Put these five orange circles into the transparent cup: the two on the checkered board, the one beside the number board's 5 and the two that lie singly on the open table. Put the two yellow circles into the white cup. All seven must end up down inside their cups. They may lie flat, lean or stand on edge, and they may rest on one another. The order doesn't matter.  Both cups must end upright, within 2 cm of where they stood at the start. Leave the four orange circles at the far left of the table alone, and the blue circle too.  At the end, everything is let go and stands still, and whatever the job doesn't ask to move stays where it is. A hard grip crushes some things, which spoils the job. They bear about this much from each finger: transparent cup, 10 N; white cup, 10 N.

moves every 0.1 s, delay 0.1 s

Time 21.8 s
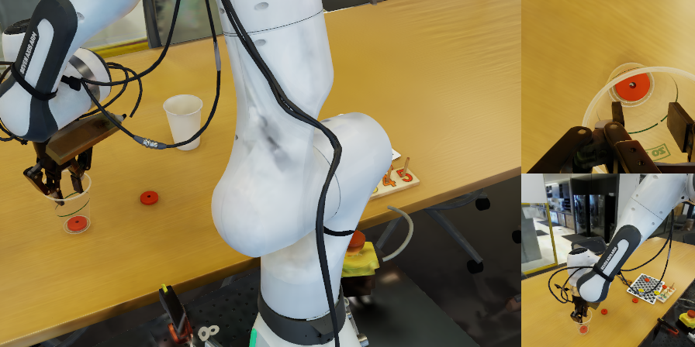C538 R403689472500600500439500421041e477545423

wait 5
R501491499
R501483500
R501467500
R502454499
R509449499
R516449499
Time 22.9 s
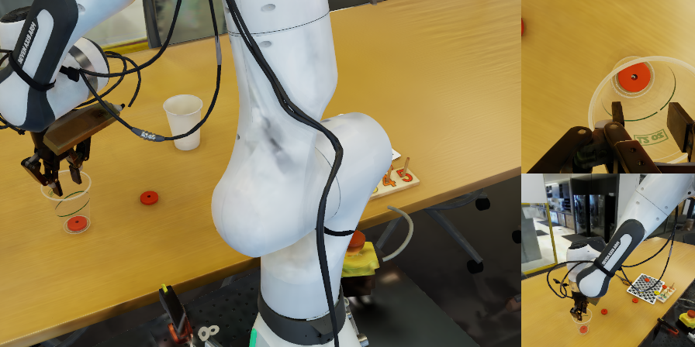C538 R403682474500600502439502421041e480543420

R537460502498501501500
R556470506497502501500
R576483510497503501500
R587491512497504500500
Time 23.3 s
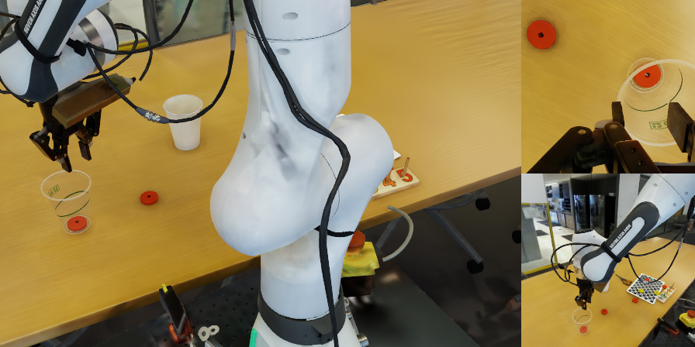C538 R412671477501600502437502423041e488538413

R590497512497506501521
R589501511498507502521
R585504512499508503518
R583506513499509503509
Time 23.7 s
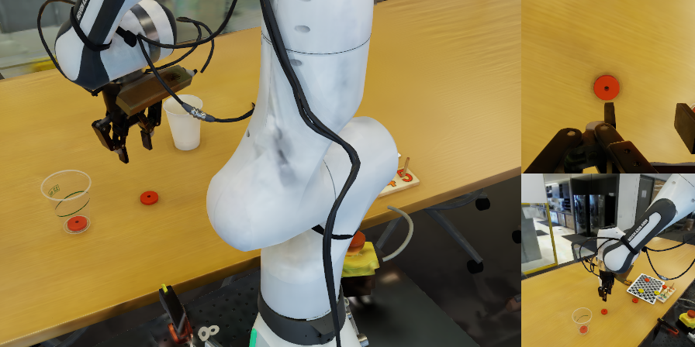C538 R440671482503600500431502428056e497535408

R582509513500509503500
R581510515500510503500
R580512516500510503500
R580514517501510503500
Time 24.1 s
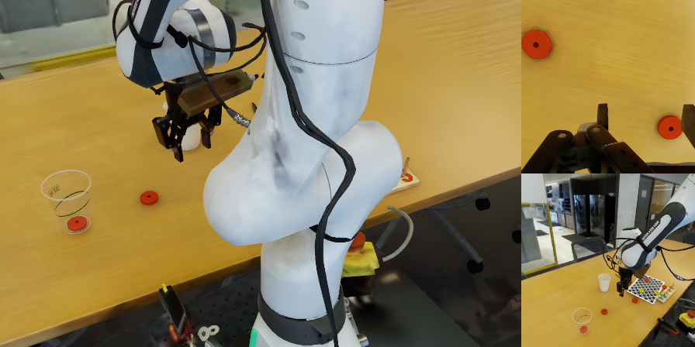C538 R466675487503600499423502437062e503534406

R580516518501510503500
R580518519501510502500
R580521520501509502500
R579524522500509501500
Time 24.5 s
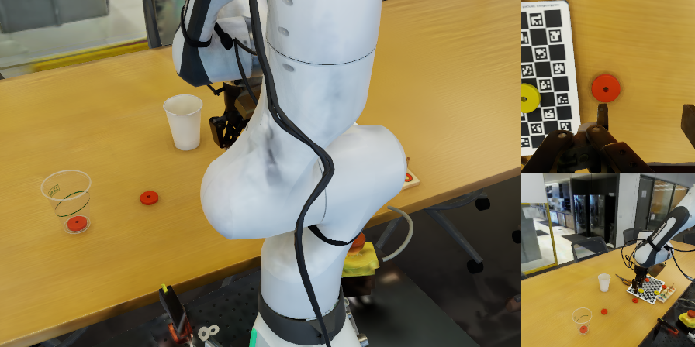C538 R491679492501600500415501447062e507534408

R579528523500508501500
R579530525500507501500
R577531528500505501500
R576533529500503501500
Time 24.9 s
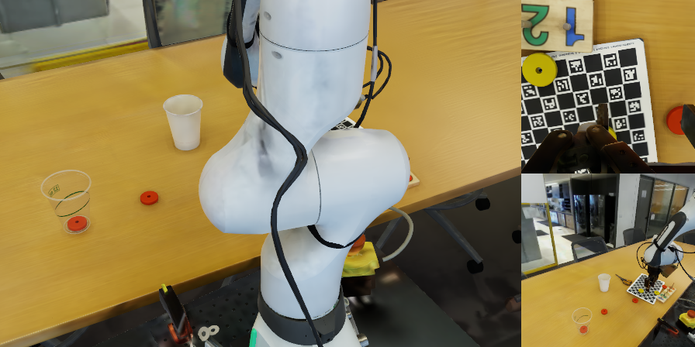C538 R516686496501600500410501456062e510536416

R566534528
R558534526
R540534522
R526532518
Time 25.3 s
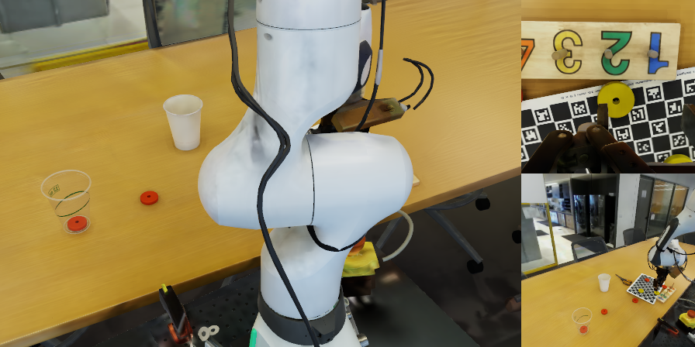C538 R536694500501600499409500459062e512541428

R512529515
R504525513
R502522512
R501519511
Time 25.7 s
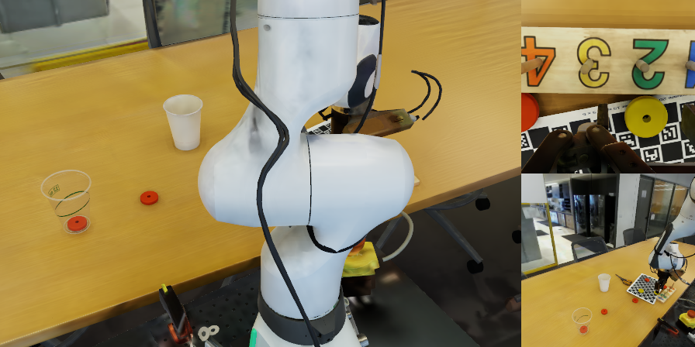C538 R540701502501600498409500458062e513545436

R502513510
R503509509
R503505509
R502504509
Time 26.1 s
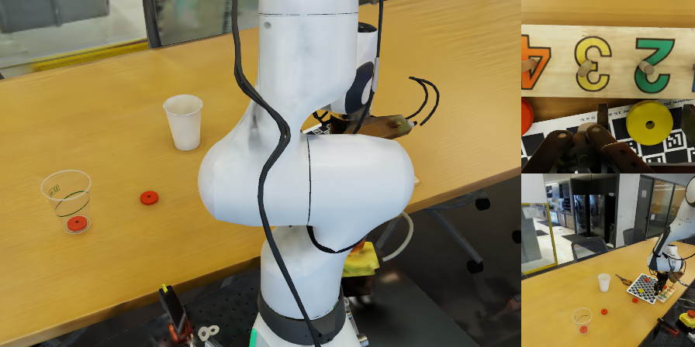C538 R540705502501600498409500458062e513547439

R502503509
R502503508
R502503507
R502503504
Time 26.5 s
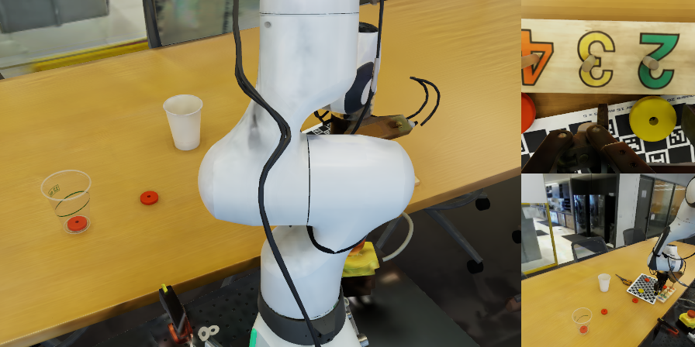C538 R540705503500600499409500458062e514548440

R501502502
hold
hold
hold
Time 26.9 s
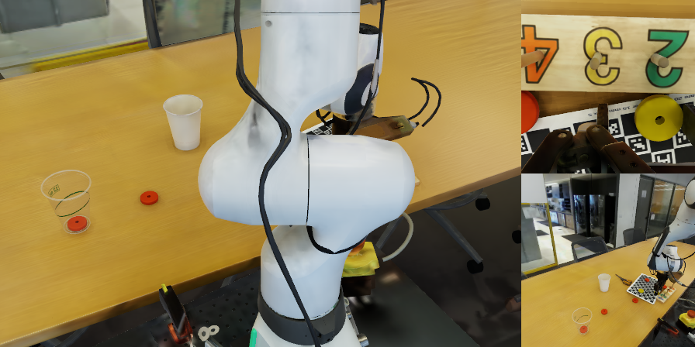C538 R541706504500600500410500457062e514549441

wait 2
R499491500
R499483500
R496476498
R492471496
R490482492
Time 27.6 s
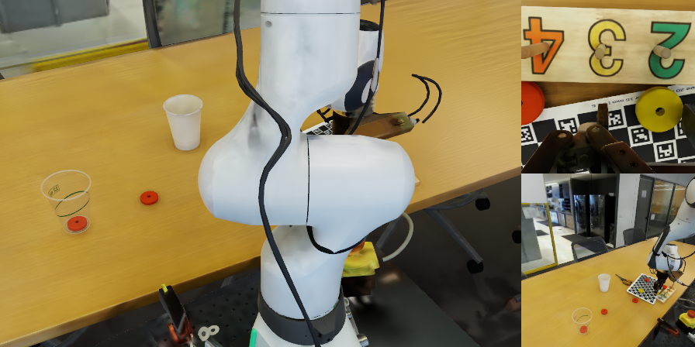C538 R541703506500600501410501457062e514548440

R488494488
R491505486497502500500
R493511486497502499500
R495513490
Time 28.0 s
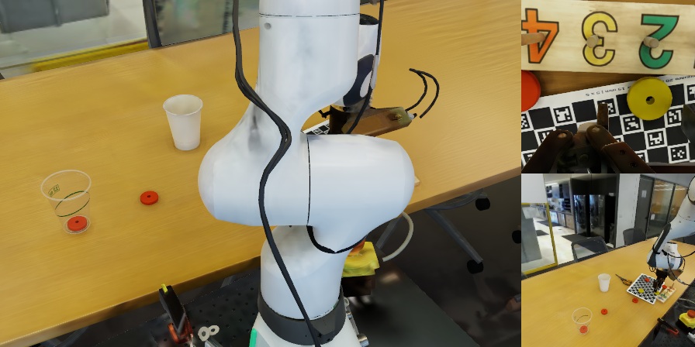C538 R539701506499600501410500456062e513546438

R496515493
R497511495
R498507496
R498503497
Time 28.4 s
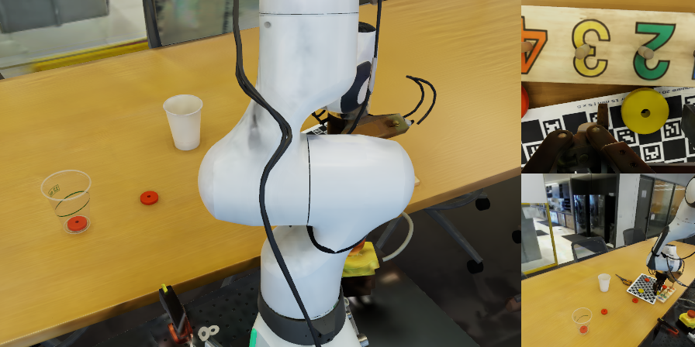C538 R538705504500600500410500456062e513548440

R499501498
R498501498
R498501498
R499501498
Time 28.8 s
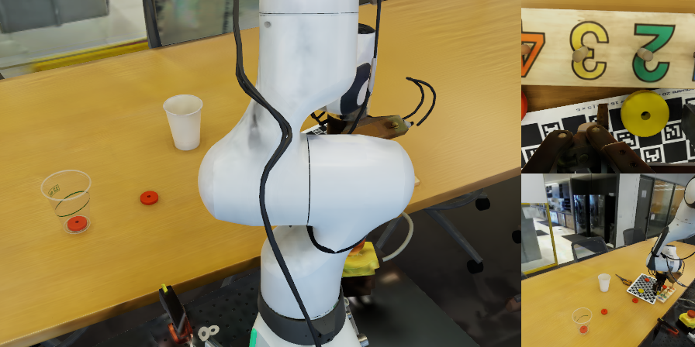C538 R538705504500600500410500457062e513548440

R499500498
R500500498
hold
hold
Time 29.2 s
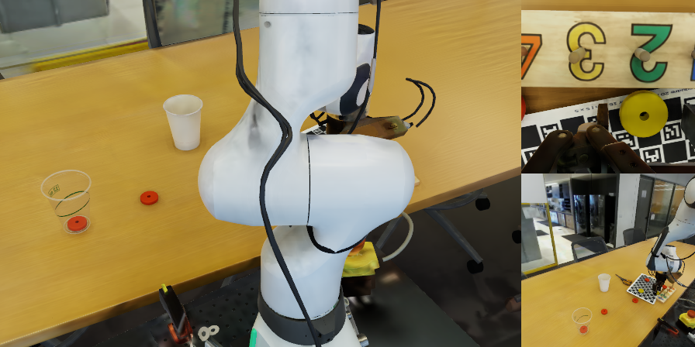C538 R538706504500600500409500458062e513548440

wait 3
R500499500500499500460
R500499500500499500460
R500499500500500500460
R500499500500500500460
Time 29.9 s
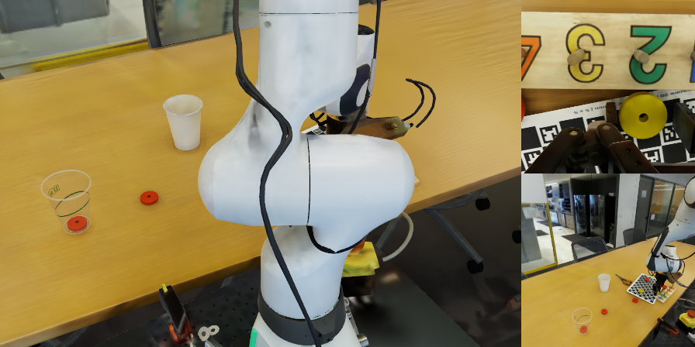C538 R538706503500600500409500458045e513548440

R500499500500500500460
R500499500500500500463
R499491500500500500463
R499482500500500500463
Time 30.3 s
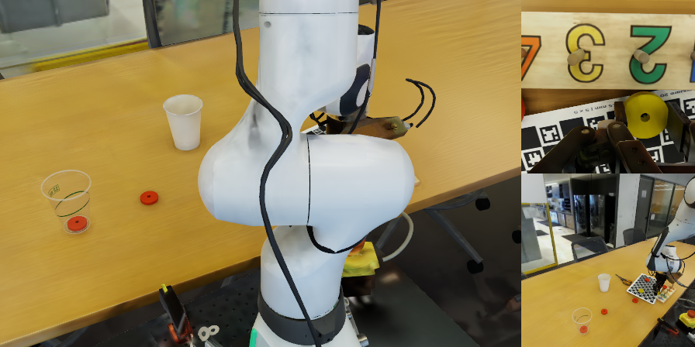C538 R538706504500600500409500458037e513548440

R487469505
R475459508
R453453515
R437451520
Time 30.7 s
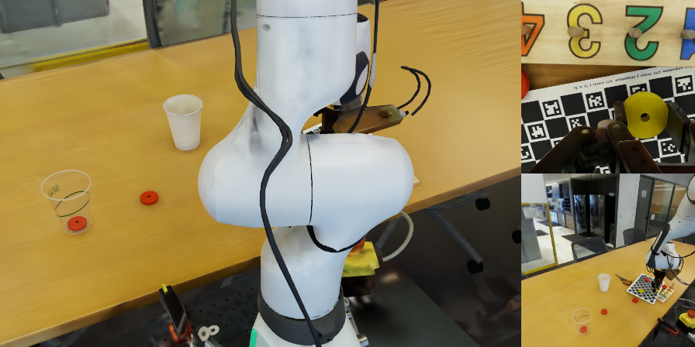C538 R534699507501600501409502458037e511545436

R427454525499502502490
R424458529498503501490
R425464532498504501490
R425469535497504500490
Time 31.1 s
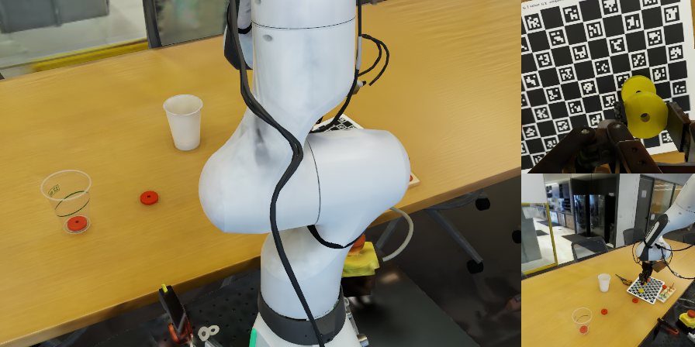C538 R512686515500600502409501458037e505541428

R425474537497504500490
R425477538497504499490
R424483540497504499490
R423488542497504499490
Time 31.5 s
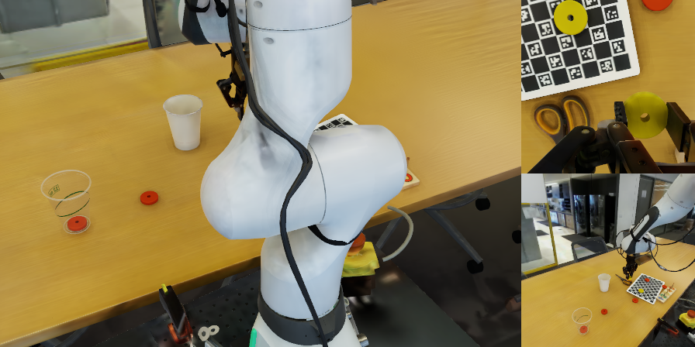C538 R487676525499600503408500461037e500541428

R426494542497503499490
R429499542496502498490
R440506537496502498490
R450512534496501498490
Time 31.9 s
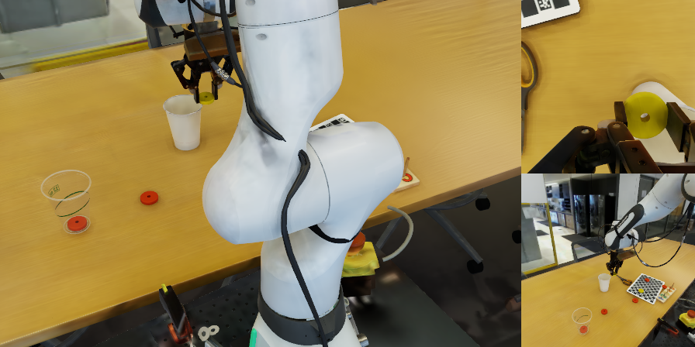C538 R463672535498600503407499463037e493546434

R467517526497501498490
R480519519497501498490
R491515513497501498490
R497509508497501498490
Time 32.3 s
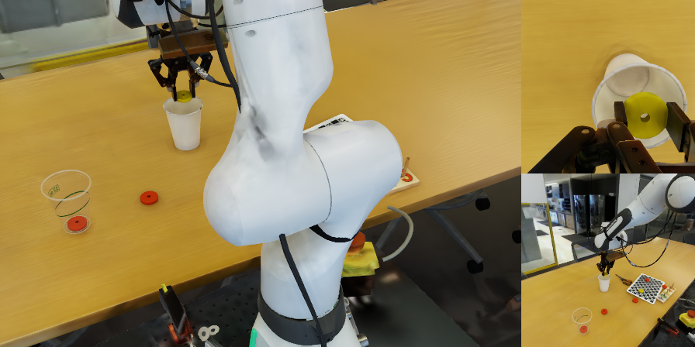C538 R453675541499600502407500464037e487551440

R499504506497501499490
R499501504
R500501503
R500501503
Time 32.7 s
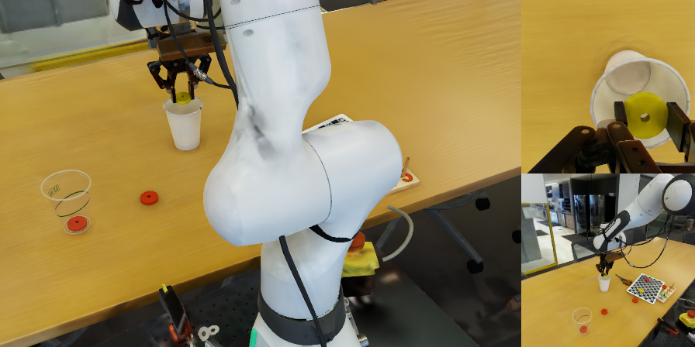C538 R452677542499600502407500464037e486553442

R500502503
R501502503
R501502502
hold
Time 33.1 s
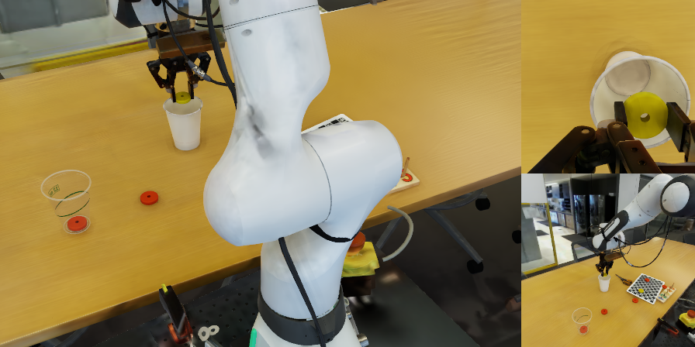C538 R452677543500600500406500465037e486554443

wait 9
R500505499
R499511499
R499518499
R499524499
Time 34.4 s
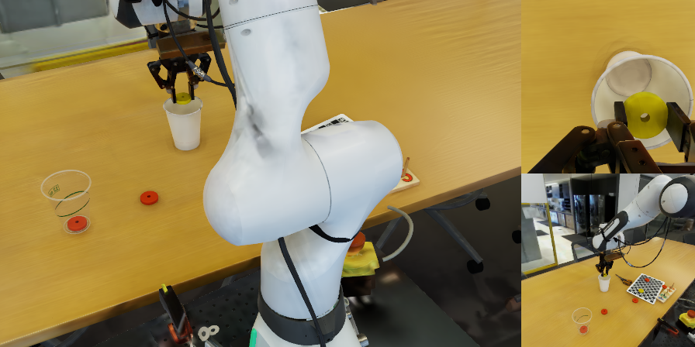C538 R452678543500600499406500465037e486555443

R499527500
R499529502
R499526503
R499523503
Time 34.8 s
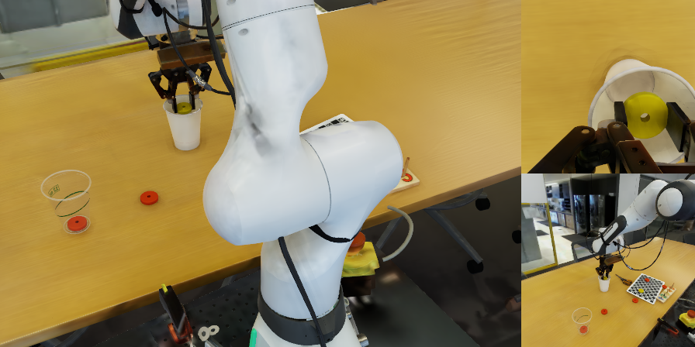C538 R452684542501600498406500465037e485557445

R498516503
R498511503
R498507503
R498505504
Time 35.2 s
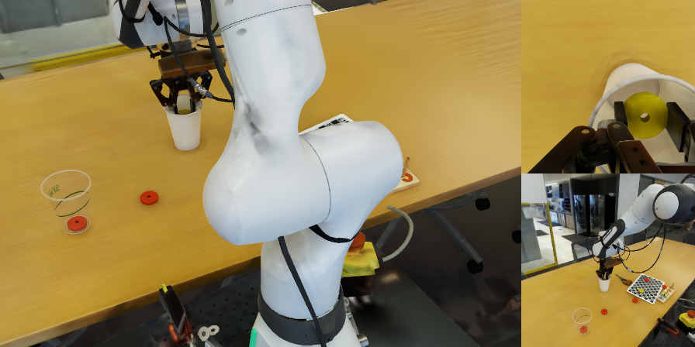C538 R452688542501600498406500465037e484559447

R498505504502500501514
R498505503
R498505502
R499504501
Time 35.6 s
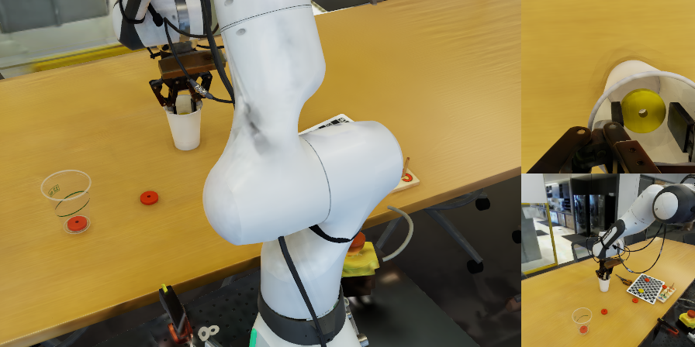C538 R452689543501600499406500465046e484559447

R499502500501500501491
R500501499500500501490
R500500498500500500492
hold
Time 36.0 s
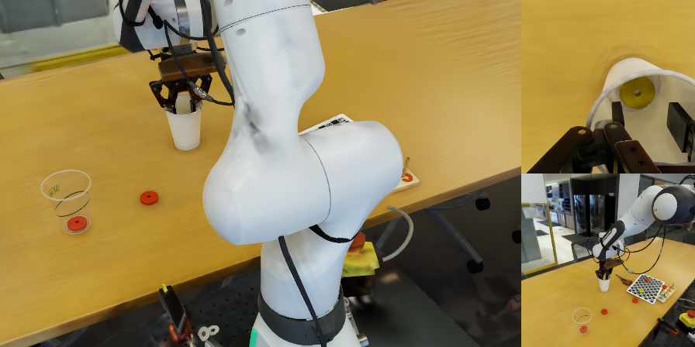C538 R452690543500600500406500465041e484560448

hold
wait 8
R502499500
R502499500
hold
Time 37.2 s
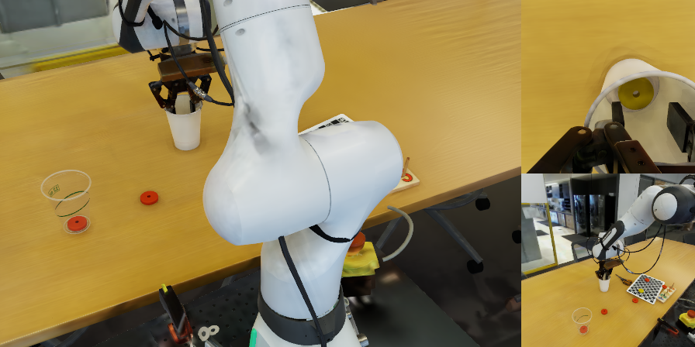C538 R452690543500600500406500465041e484559447

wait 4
R500491500
R500483500
R500467499
R501454498
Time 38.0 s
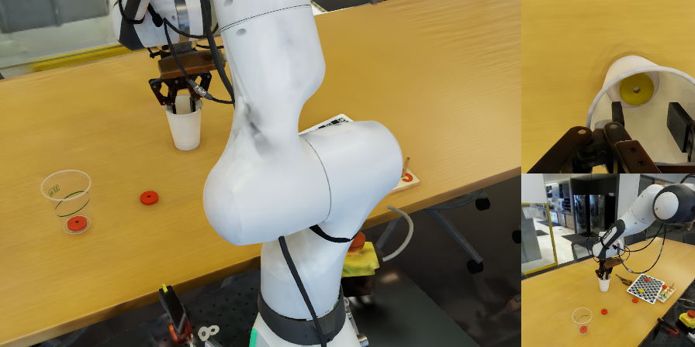C538 R452687544500600501406500465041e484558446

R510454492
R520458488
R541475478
R559490470
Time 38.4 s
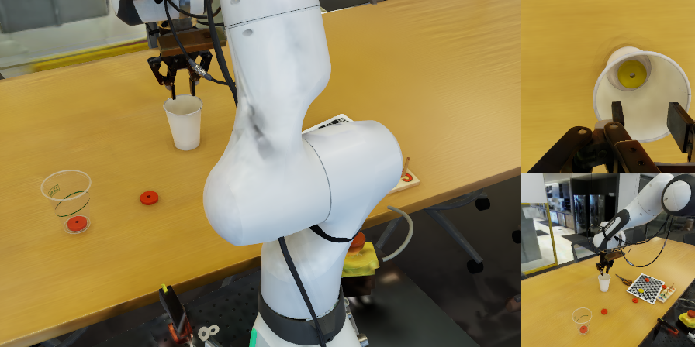C538 R454674543499600502406499465041e487552441

R575506463
R583515460
R585523460500499500521
R582527459501499500521
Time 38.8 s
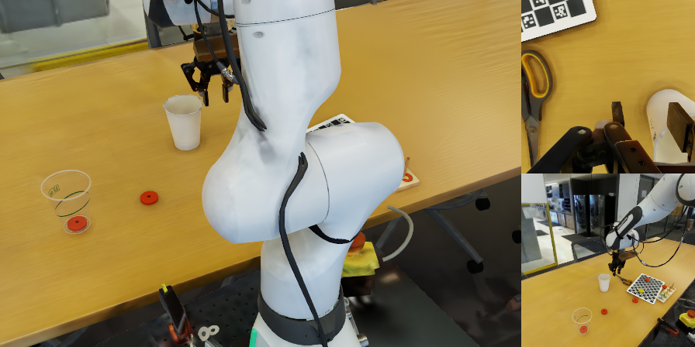C538 R475676534500600499406500465042e494546435

R578531460501499500518
R573534462501499500509
R563536467
R555537473
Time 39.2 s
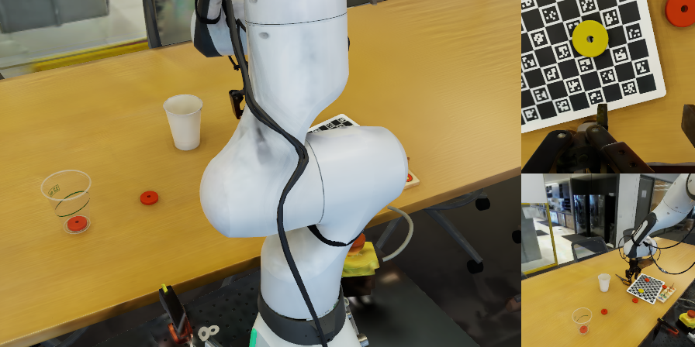C538 R500686521501600499406501465062e501544433

R539535483
R526535491
R512532500
R503529505
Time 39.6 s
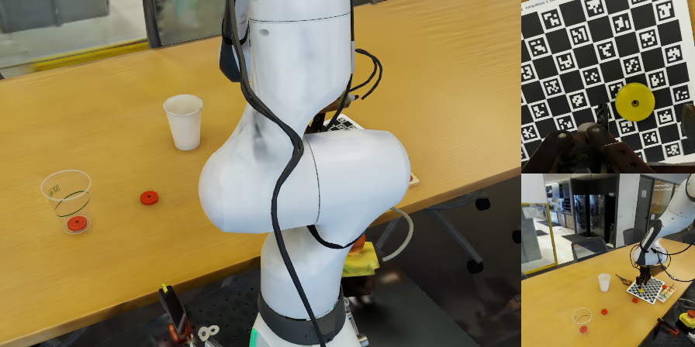C538 R513696513501600500406501465062e504545435

R498525508
R497522509
R498515510
R499511511
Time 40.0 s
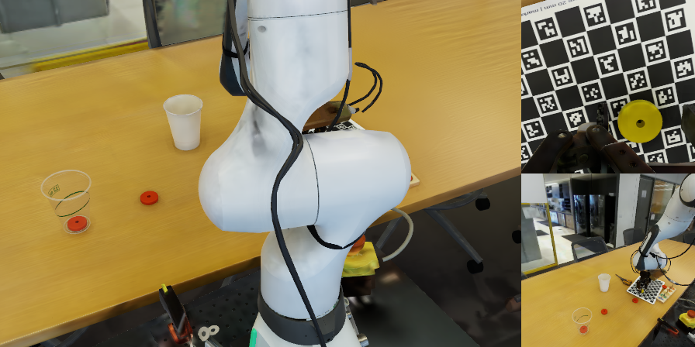C538 R513702512501600499407501464062e504547439

R500507511
R499505512
R499505512
R499505512
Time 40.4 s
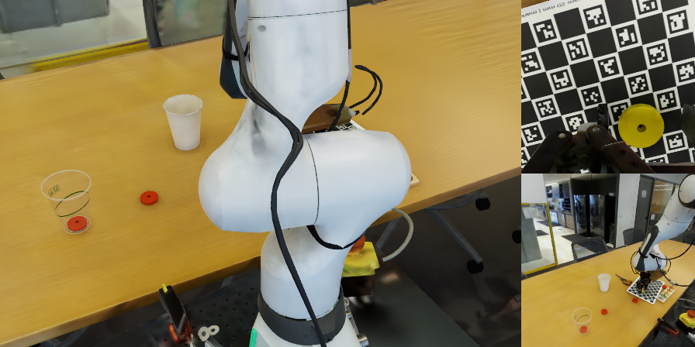C538 R513703512501600500407501464062e504548440

R499505510
R500505507
R500504504
R500502502
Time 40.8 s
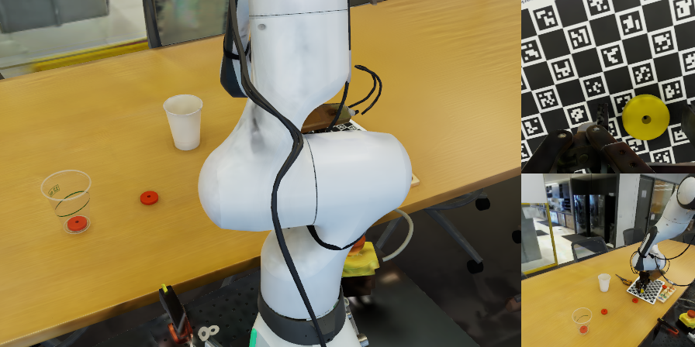C538 R513704515500600500407500464062e504549441

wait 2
R500498499
R500498498
R500498498
R500498498
R500498498
R500498498
R500498498
R500498498500500500460
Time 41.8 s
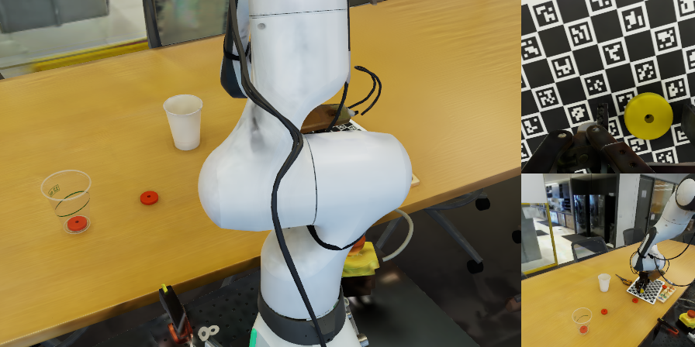C538 R513704515500600500407500464062e504550442

R500498498500500500460
R500498498500500500460
R500498498500500500460
R500498498500500500460
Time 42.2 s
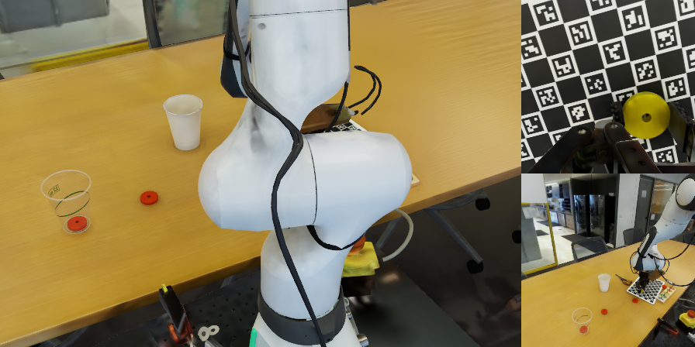C538 R513704515500600500407500464039e504550442

R500499498500500500463
R500491498500500500463
R500484499500500500463
R490470504
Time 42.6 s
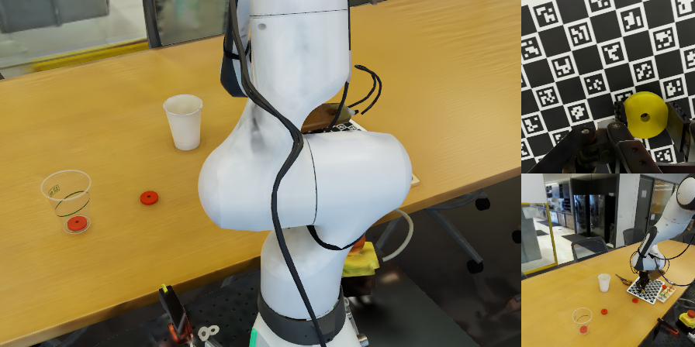C538 R513703515500600501407500465037e505549441

R480458507
R461451513
R446447520
R436451527
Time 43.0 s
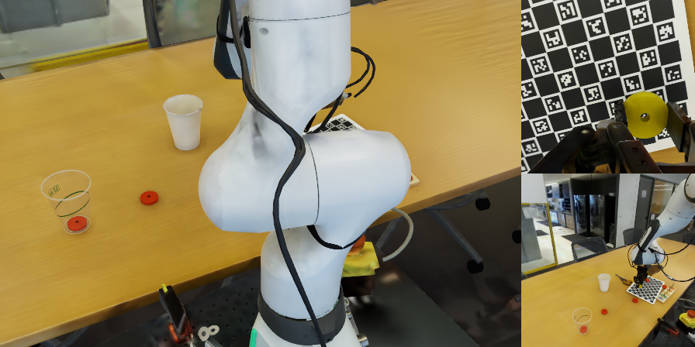C538 R506692518498600502407499464037e504545435

R433456531498501498490
R432464534497501497490
R431470536497502497490
R430478539497502496490
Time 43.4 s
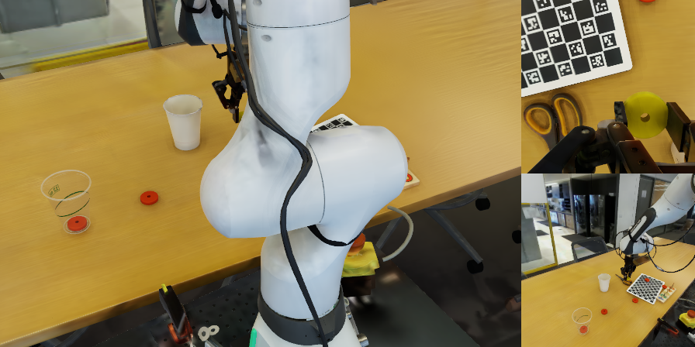C538 R484677526497600502407498463037e499542430

R429485541498502496490
R435497541498502495490
R440507539498502495490
R456520533498502495490
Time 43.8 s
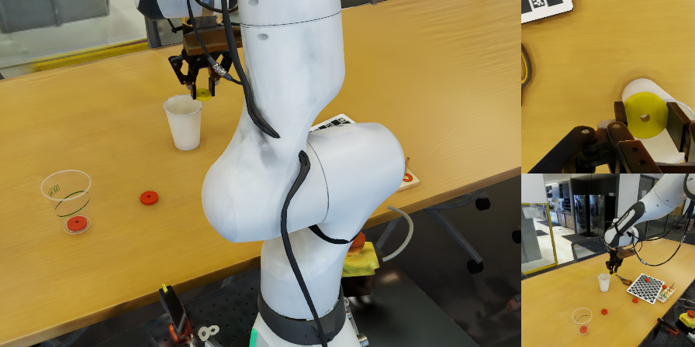C538 R462669535496600502407497463037e494545433

R469529528498502495490
R485534521498502495490
R494534516498502495490
R498532513499502495490
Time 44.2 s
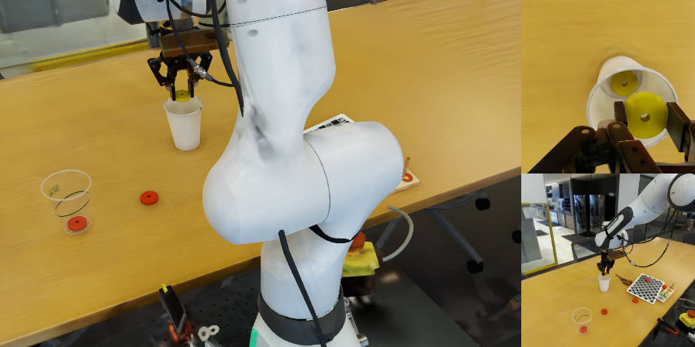C538 R452675540496600501407497463037e488551440

R499529512499502496490
R499529511500502497490
R498529511501502497490
R498528511501502497490
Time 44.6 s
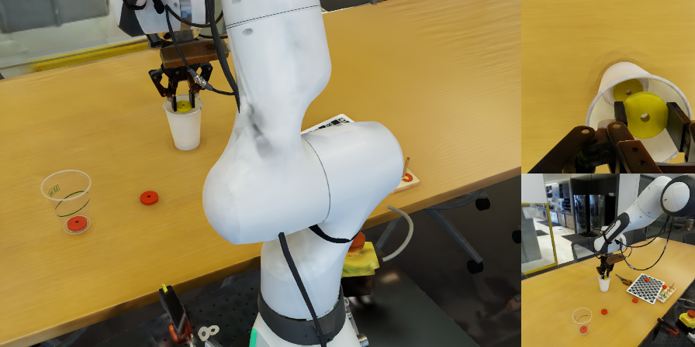C538 R452682540498600499407498463037e487554443

R498526510501502497490
R498520510501502498490
R497514510501502498490
R497510510500502498490
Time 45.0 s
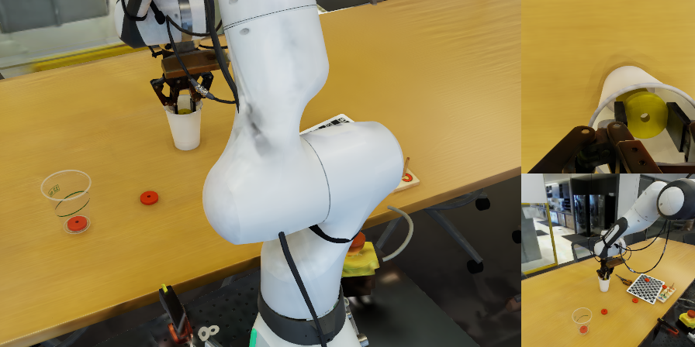C538 R453687540498600500407498463037e486556445

R497508509
R497508509500502498514
R498509508500502498500
R499509507
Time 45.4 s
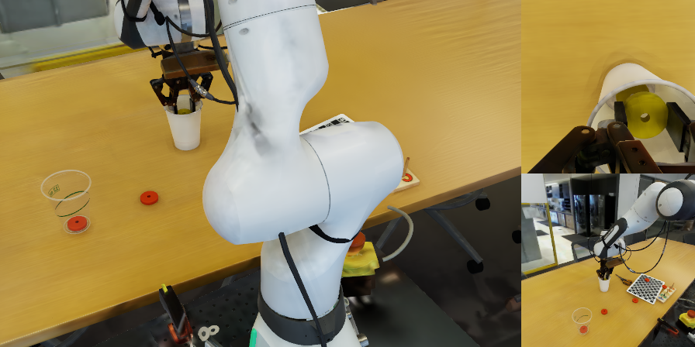C538 R452687541498600500407498463039e485557446

R500507505500501498496
R501504503500500498491
R501502500499500499491
hold
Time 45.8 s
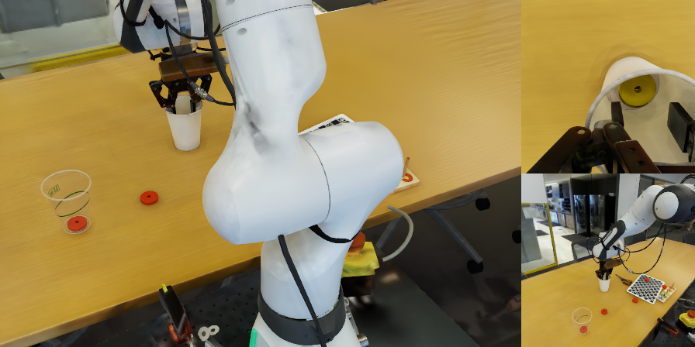C538 R452690543500600500407500464041e484559448

R501497499
R501497498
R501497498
R500498498
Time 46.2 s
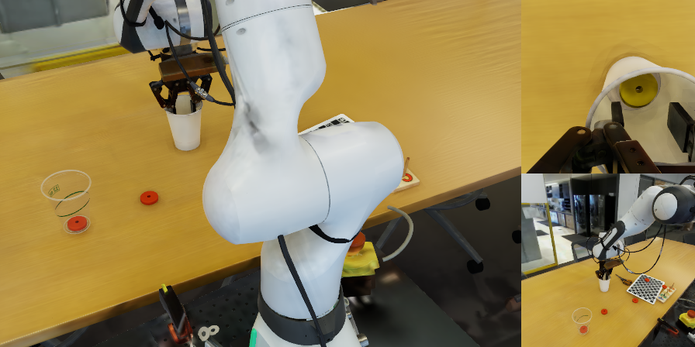C538 R452690543500600500407500465042e484560448

R500498498
R500498498
R501498498
R501498498
R501490498
R501482498
R501467499
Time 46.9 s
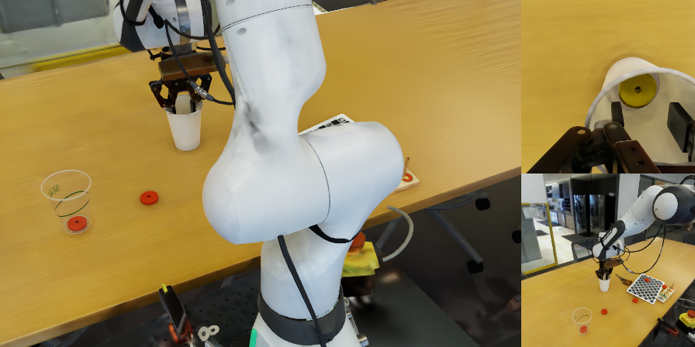C538 R452689543500600499407500464042e485559447

R501455499
R509453498
R517457498
R540471498
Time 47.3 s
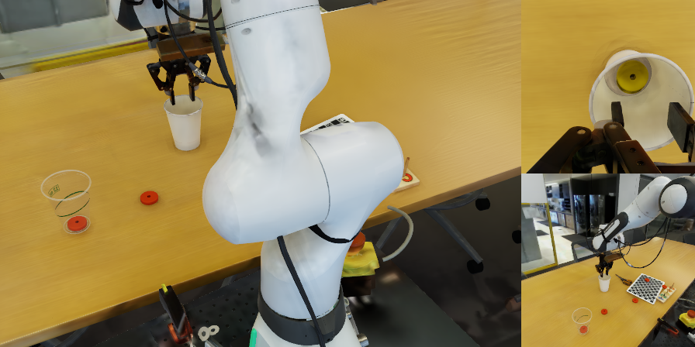C538 R452677543500600499407500464042e487555444

R560484496
R578499494
R588507492
R589514492501498501520
